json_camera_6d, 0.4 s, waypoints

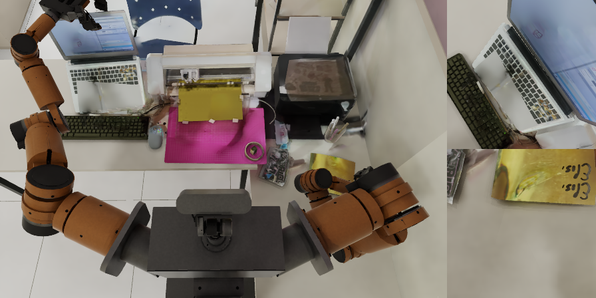R 586 188 1310, -15 14 98, -61 -79 1, 78, tips -96 -69 153, -123 -149 155, -99 -168 151, -37 -90 43, -19 -109 34. L -505 -515 1251, 23 37 90, -18 -89 41, 80, tips -96 68 154, -124 150 152, -100 170 151, -37 90 44, -18 109 35. Camera 1391, -1 -43 -90
{"right": {"position": [0.586, 0.188, 1.310], "rotation": [-0.775, 0.598, -0.205, -0.614, -0.789, 0.015], "gripper": 0.078, "thumb": [-0.096, -0.069, 0.153], "index": [-0.123, -0.149, 0.155], "middle": [-0.099, -0.168, 0.151], "ring": [-0.037, -0.090, 0.043], "little": [-0.019, -0.109, 0.034]}, "left": {"position": [-0.505, -0.515, 1.251], "rotation": [-0.956, 0.257, 0.138, -0.182, -0.894, 0.409], "gripper": 0.080, "thumb": [-0.096, 0.068, 0.154], "index": [-0.124, 0.150, 0.152], "middle": [-0.100, 0.170, 0.151], "ring": [-0.037, 0.090, 0.044], "little": [-0.018, 0.109, 0.035]}}

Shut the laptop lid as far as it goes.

{"right": {"position": [0.586, 0.188, 1.310], "rotation": [-0.775, 0.598, -0.204, -0.613, -0.790, 0.014], "gripper": 0.077, "thumb": [-0.096, -0.070, 0.152], "index": [-0.123, -0.149, 0.155], "middle": [-0.100, -0.169, 0.151], "ring": [-0.038, -0.091, 0.042], "little": [-0.019, -0.109, 0.034]}, "left": {"position": [-0.507, -0.451, 1.232], "rotation": [-0.974, 0.159, 0.164, -0.071, -0.893, 0.445], "gripper": 0.079, "thumb": [-0.097, 0.069, 0.153], "index": [-0.130, 0.154, 0.142], "middle": [-0.099, 0.170, 0.151], "ring": [-0.037, 0.090, 0.043], "little": [-0.018, 0.109, 0.035]}}
